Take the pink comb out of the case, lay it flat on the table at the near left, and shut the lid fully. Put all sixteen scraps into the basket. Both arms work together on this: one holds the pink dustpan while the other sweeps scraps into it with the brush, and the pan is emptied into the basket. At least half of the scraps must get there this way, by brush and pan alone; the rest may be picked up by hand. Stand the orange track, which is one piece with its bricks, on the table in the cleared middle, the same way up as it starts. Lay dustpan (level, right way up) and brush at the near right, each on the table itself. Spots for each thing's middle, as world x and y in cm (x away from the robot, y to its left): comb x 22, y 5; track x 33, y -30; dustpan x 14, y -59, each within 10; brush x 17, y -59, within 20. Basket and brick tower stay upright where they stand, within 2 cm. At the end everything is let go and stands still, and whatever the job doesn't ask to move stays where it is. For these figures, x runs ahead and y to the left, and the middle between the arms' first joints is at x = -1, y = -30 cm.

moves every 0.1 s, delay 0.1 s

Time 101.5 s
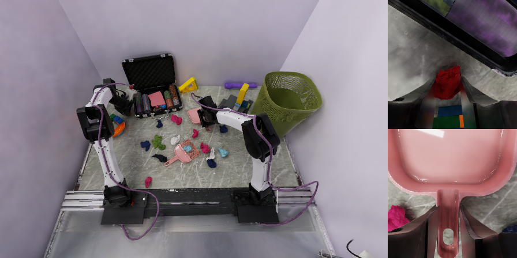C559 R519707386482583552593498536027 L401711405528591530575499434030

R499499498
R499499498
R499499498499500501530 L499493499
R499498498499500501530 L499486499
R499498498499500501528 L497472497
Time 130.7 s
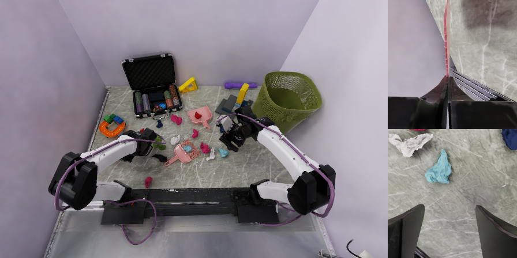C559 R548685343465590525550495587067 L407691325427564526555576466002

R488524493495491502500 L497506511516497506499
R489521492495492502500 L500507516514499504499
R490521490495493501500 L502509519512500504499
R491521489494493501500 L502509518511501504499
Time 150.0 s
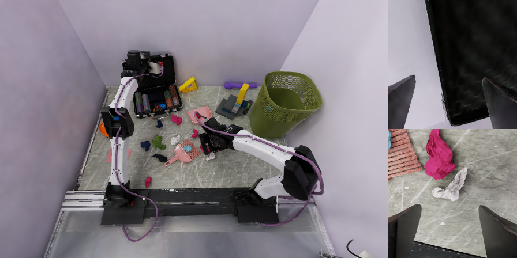C559 R526694338485591539594501534075 L422656460500535594502594465088

hold
hold
R502500501
R502500501
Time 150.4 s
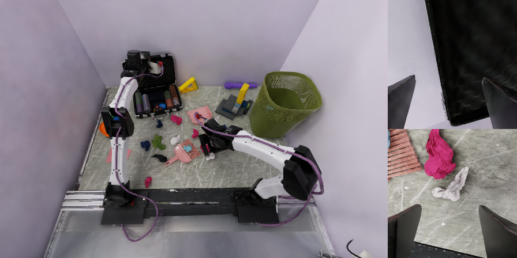C559 R526694338485591539594501534075 L422656460500535594502594465088

hold
hold
hold
R501500500499500499460 L499505500
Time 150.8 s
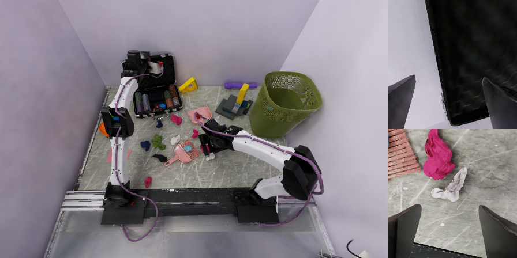C559 R526694338486591540594500533075 L422656460500535594502594465088

R501500500499502499460 L498511500499499500500
R502501500499504499469 L497516500
R502501500499506500500 L498513500500498501500
R502501500500508500500 L497511500501498501500
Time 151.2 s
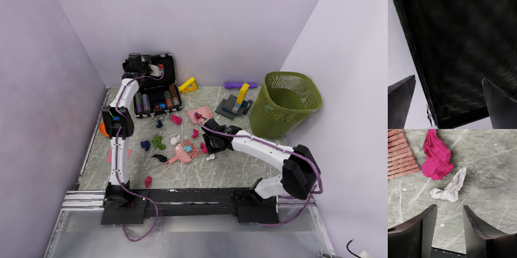C559 R526695338487591539595500532035 L422662460500538592501592462088

R503502500499510500500 L496509500501498501500
R504504500499512500500 L497507497
R505506499499514499500 L497508495
R506506499499516499500 L499508492497499500500
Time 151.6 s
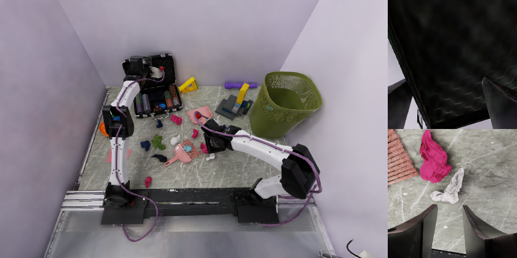C559 R527696339490591541597501523034 L422664460499535593501594465088

R507507498499517499500 L499507490496499500500
R507508498498517499500 L501506485496499500500
R508509497498517499500 L502505481496499500500
R509512496498517498500 L503505477496499500500
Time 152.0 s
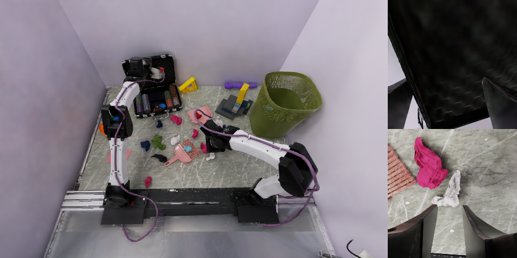C559 R527697340495591542600501508034 L422663458499535594501594465088

R510514496498517498500 L503505476496499500500
R509519495498515498500 L504506475496498499500
R508523496498512498500 L504506474497498499500
R506524497499508499500 L505506472497498499500
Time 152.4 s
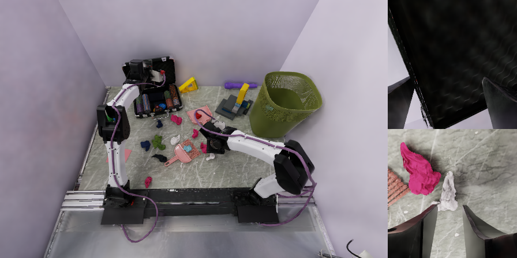C559 R529702339502591541600500494034 L424662451498536593500593464088

R502522500500505500500 L505505471497499499500
R499516502502503501500 L508501469498499498500
R498512504 L511496468
R499514503 L513495466
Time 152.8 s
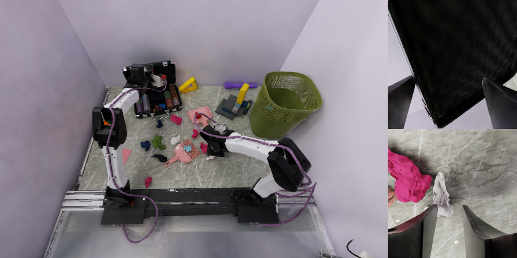C559 R530707338504592540599500489034 L426663441498538593499593462088

R501515502 L512494465500498498500
R501513501 L512501465501498498500
R502510500 L510508466502498498500
R502509500 L508516470503497497500
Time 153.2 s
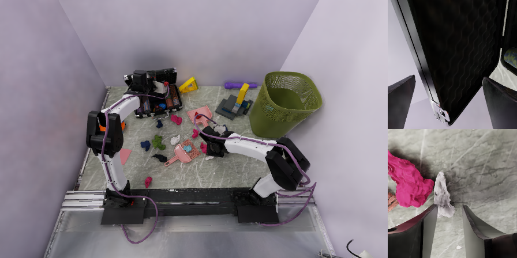C559 R530709339503591541599501489034 L431664429498541591498591459088

R503509499 L507522473503497497500
R503509498 L505520477504497497500
R503509498 L504509481507497497500
R504509498498501498466 L503501484509497497500
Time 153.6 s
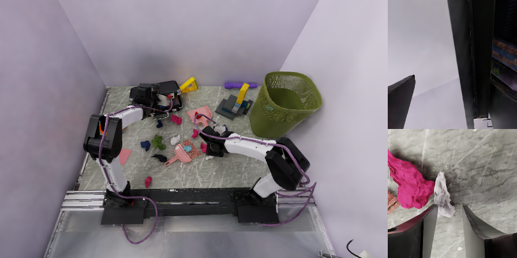C559 R529709339503591542599502489034 L435678418499546589498589454088

R504509498498501498466 L503497487511497497500
R506509496498500496478 L503498488510497496500
R506510494497500496486 L503501489509497497500
R506510494496500497488 L503500490508498497500
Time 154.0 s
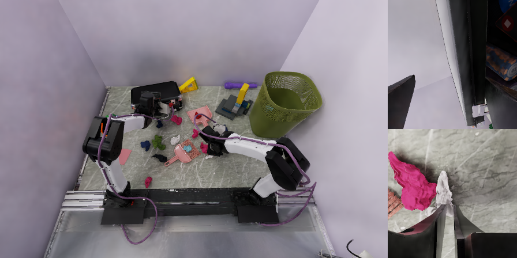C559 R529708340503590543599503488012 L436685411498545589498589455088

R506510494496500497490 L503497491509498497500
R505510494496500497491 L503496492508498497500
R505511493496500497492 L503494492508497497500
R505511493496500497494 L504487490508497497500
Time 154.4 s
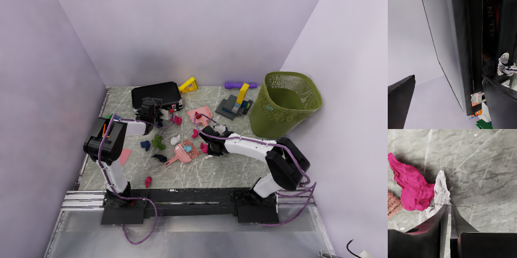C559 R529708341503590544599502488004 L437691406498545589498589455088

R505512492495500498500 L504482488508497496500
R505512492495500498500 L503481488507498496500
R505512492495500498500 L502485489504498497500
R504512492495500498500 L501490491502498497500
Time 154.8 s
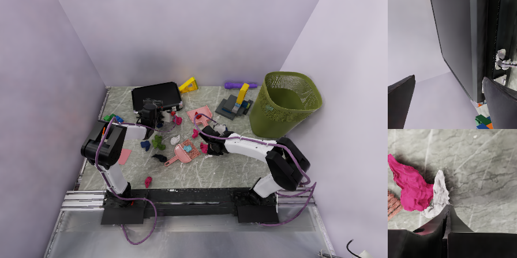C559 R529708341503590544599502488000 L440687402499539592499592461088

R504512492495500498500 L500494492501498498500
R504512492495500498500 L500497492500498498500
R505512492495500498500 L500499491
R505512492495500498500 L500499491499498498500
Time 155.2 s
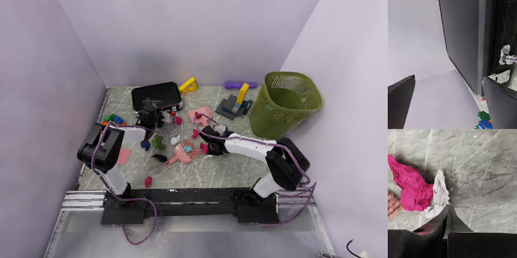C559 R529708341503590544599502488000 L440684400499537593499593463088

R505512492495500498500 L500499492498498498500
R504512491495500498500 L499501495498498498500
R504512492495500498500 L499504497497498499500
R504512492495500498500 L498508497497498499500
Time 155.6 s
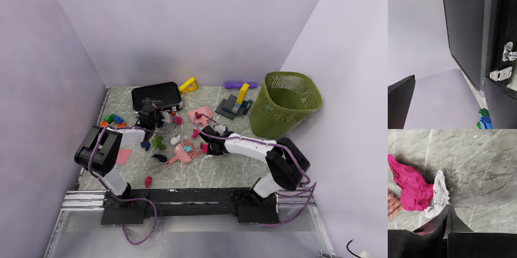C559 R529708341503590544599502488000 L441682398499535594500594465088

R505512492495500498500 L498508498497498499500
R505512492495500498500 L498508498497498499500
R505512492495500498500 L498508498497498499500
R504512492495500498500 L498507498497499499500
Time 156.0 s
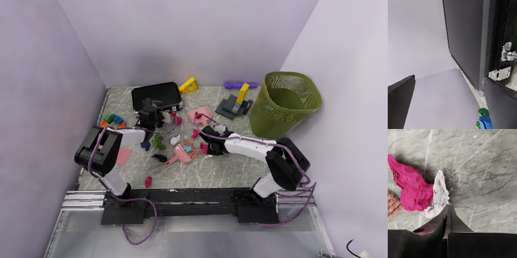C559 R529708341503590544599502488000 L441682398498536593500593464088

R504512491495500498500 L499505499
R504512492495500498500 L500504500
R505512492495500498500 L500502501
R505512492495500498500
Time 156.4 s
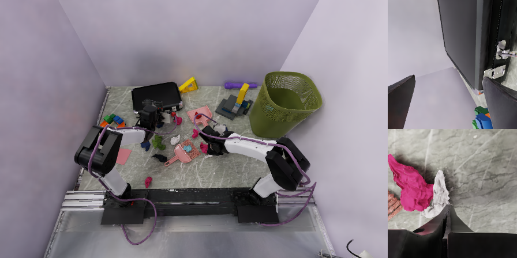C559 R529708341503590544599502488000 L441683397497538592501592462088

R505512492495500498500
R504512492495500498500
R504507492495500498500 L502499497499500498476
R504503492495500498500 L504498493498500496476
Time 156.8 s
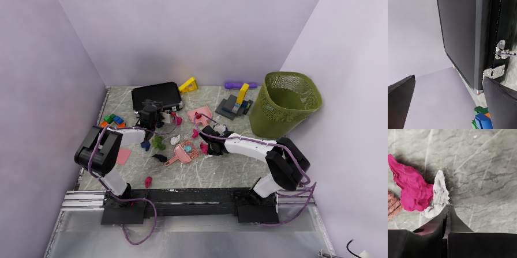C559 R529708341503590544599502488000 L440684397497538592501592462085

R505494493495500498500 L509495485496501492483
R505485493495500498500 L513491478494502488500
R505472496495499498500 L518487468492502483500
R504460500496499498500 L522491459488503480500
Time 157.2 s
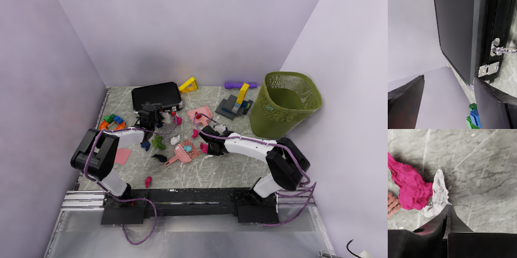C559 R530707340505590543599500488000 L442681394499541591508591459065

R501464502 L517501467488503485500
R509469513498497501540 L517508464486503484500
R519477521498495500540 L518512462484503484500
R519481522498495500540 L515511466485503486500
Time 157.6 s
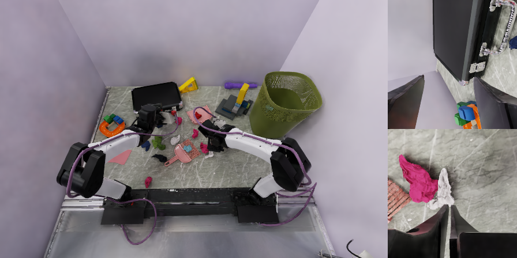C559 R530700343506591542599499488022 L447677385508547588522585453065

R516482528499493501527 L518506463486503484500
R513486531499490501523 L520507462486503482500
R510489528498490501513 L517509466487503484500
R513492534498491501500 L519510464486503483500
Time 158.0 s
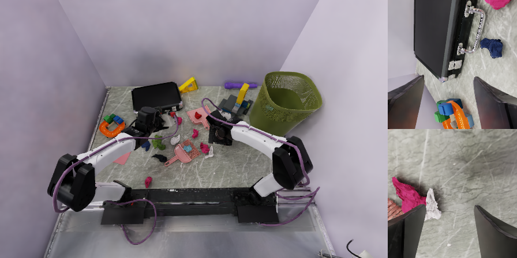C559 R537697352506591542599498489064 L452676375518553583534576444065

R511493537499489501500 L520513461485503482500
R508492535500490502500 L519515464486503484500
R509491538501490503500 L519518461485503482500
R509490539502490503500 L522519458485504481500
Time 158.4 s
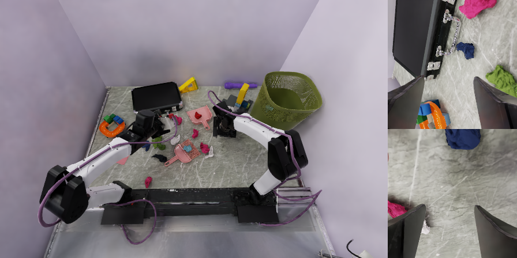C559 R542697361506592539600497493064 L456676366528557577544564437065

R505490532502491503500 L518518465487504484500
R505490531502491503500 L520519464487504483500
R504491528502491503500 L522520463486503482500
R502490525502492503500 L520520467488503484500
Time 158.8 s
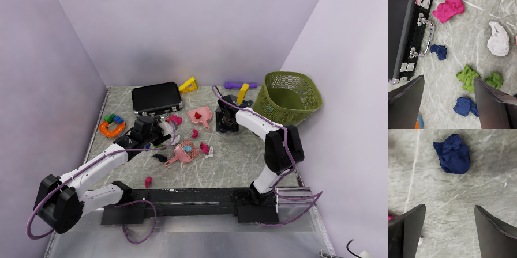C559 R546697369504592539600497498064 L461680357539560570552549430065

R503491523502494503500 L521521465487503483500
R502491520502494503500 L522522464488504481500
R500491518502494503500 L520520469489503483500
R499491515502495503500 L521517470490503482500
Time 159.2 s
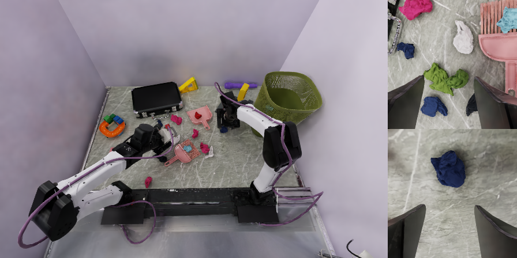C559 R548697374502592539600497501064 L465687346548562562557532424065

R498492511501496503500 L523511475492503482500
R497491509502497503500 L522511476493503483500
R497491508502497503500 L519508480494503485500
R497492507501497503500 L517505484495503487500
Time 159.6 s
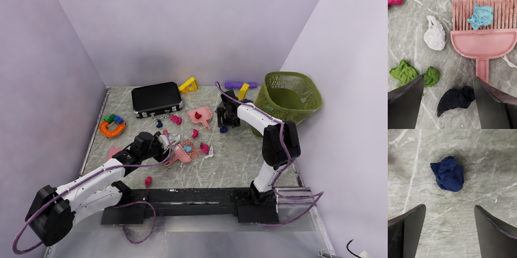C559 R548697375502592539600497502064 L469692338557560556560516422065

R497492507501497503500 L515503487497503488500
R498493506501498502500 L513503489497503490500
R499496502 L513503489498503491500
L512502491498503492500
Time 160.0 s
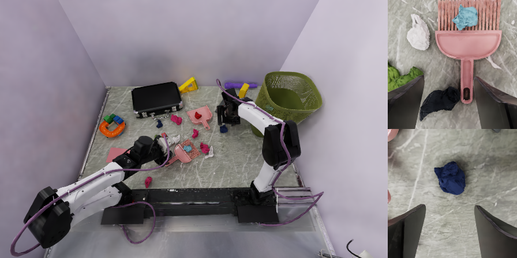C559 R547695378499591541600499504064 L472694334562557554561507421065

L511502490499503493500
L510502491499503493500
L509502492499503494500
L508500494499503495500
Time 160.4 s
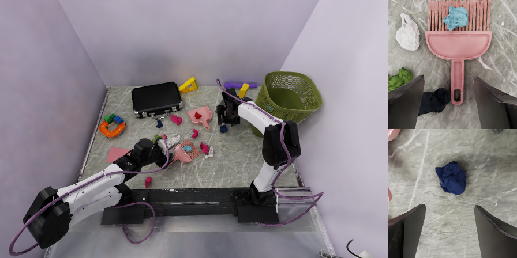C559 R547695377498591541600500505064 L474696332565556552561503421065

L507499496500503496500
L506499497501503497500
L505499497501503497500
L505500497501503498500
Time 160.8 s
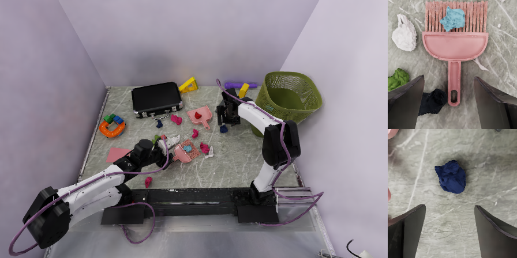C559 R547695377499592540600499505064 L474696331566555552561501421065

L505500497501503498500
L504500498501503498500
L503500499
hold
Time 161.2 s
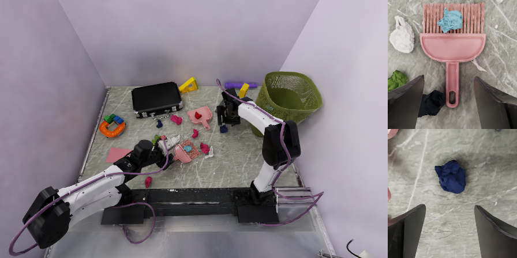C559 R547695377499592540600499505064 L475696331568553551560500420065

hold
hold
hold
L499502500
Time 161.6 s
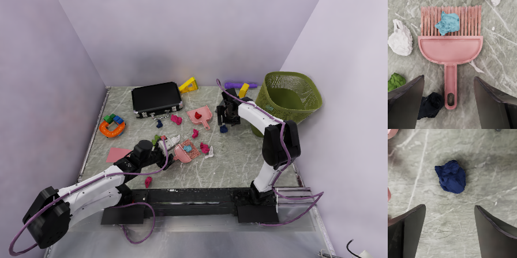C559 R547695377499592540600499505064 L476695330569552550559500419065

L499502500
R500504502501499500500 L503506502498500503488
R501508503501497500500 L507511505497500504488
R501517506501493501500 L512521508497500505491
R502524508501491501500 L514523512498499505500
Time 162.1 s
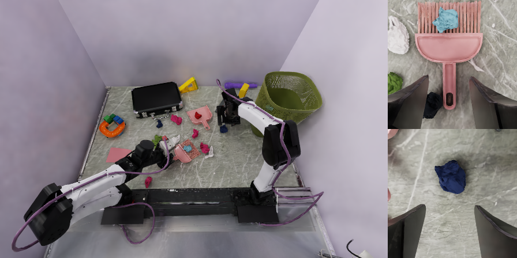C559 R547695377498592540600499506064 L477699330568556548558498419053

R502524506500491501500 L513512516501498502500
R501527503500492501500 L509505517504497499500
R499525502500493501500 L508498518507497496500
R498524502501494501500 L506500516506497497500
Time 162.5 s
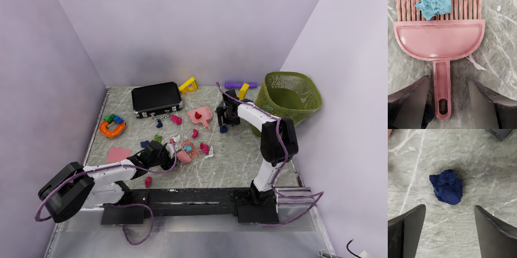C559 R549700379497592540599498511064 L479708330565563542556497417053

R499521502501495501500 L502504511504497498500
R499519501501496502500 L499505508503497499500
R499516500501497502500 L499504507503497499500
R499516499501498502500 L499503507503497500500
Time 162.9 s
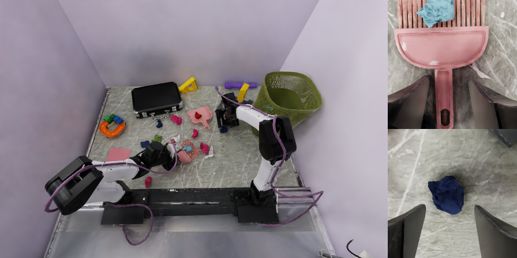C559 R548705380496592540599498514064 L480711331567560544556498417053

R499515499 L498503507503497500500
R499516498 L498502506502497500500
R500516498 L497502504501497501500
R500515497 L496502504501497501500
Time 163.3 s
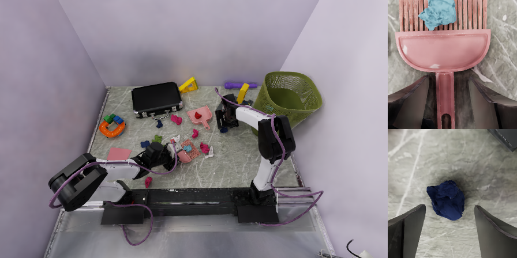C559 R548708381495591541599499515064 L481711332567558545557499418053

R500512497 L496502503500497502500
R500509497 L496502503500497502500
R500508497 L496502503500497502500
R500508496 L496502502
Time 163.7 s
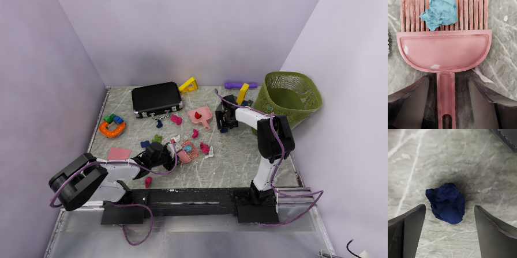C559 R548709381495591541599499515064 L481711333567558546557499418053

R500508496499498501460 L497502502500498501460
R500506496499498501460 L497502501500499501460
R499503499500498501460 L498502500499499501460
R499501500500499501471 L498502499499500501478
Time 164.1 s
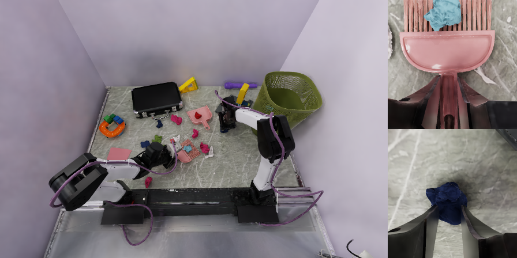C559 R548711380494591540599499516029 L481711333566558547558500419022

R499501499500500500472 L499502499499500501479
R500501499500500500472 L499502499499500501479
L499502499
L499502499
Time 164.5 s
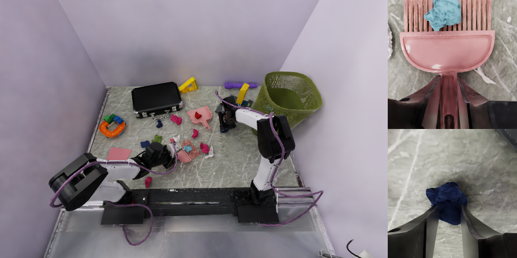C559 R548711380493591541599500516029 L481711333566558547558500419022

L499502499
L499502499
L499502499
L499501499
hold
L499501499
L499502499
L499501499
hold
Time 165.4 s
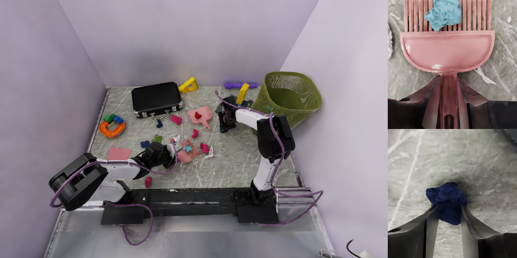C559 R548711380493591541599500516029 L481711333566558547558500419022

hold
R500496498 L499494499
R500493497 L499486499
R500485496 L499476499496500504490
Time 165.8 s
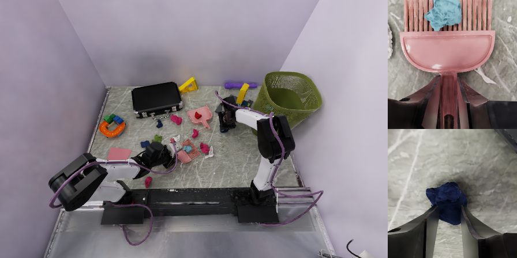C559 R548711380493591541599500516029 L480711333565560547559500419022

R501478495 L501467501494500508490
R501467493 L505460504492500512490
R501457492 L507459504490501515490
R499443494 L504465500487501518490
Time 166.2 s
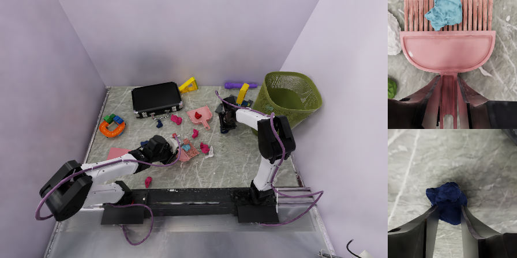C559 R549710378494592538599499516029 L479703334558570542560499420022

R496433498505499501490 L501471497485501520490
R493428497508499502490 L498475496484501522490
R492429492508498502490 L497474495484501522490
R490431488508498502490 L502470495483498519490
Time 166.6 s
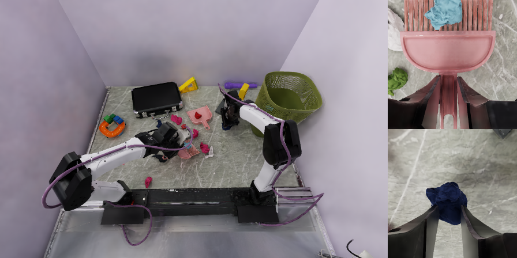C559 R549697377493591540599500517029 L480694334541586529560499420022

R487432487509497502490 L506467495482494516490
R487434486510497502490 L512470494483488508490
R488434486510497502490 L517473492485483501490
R492447490508499501490 L513482491489485498490
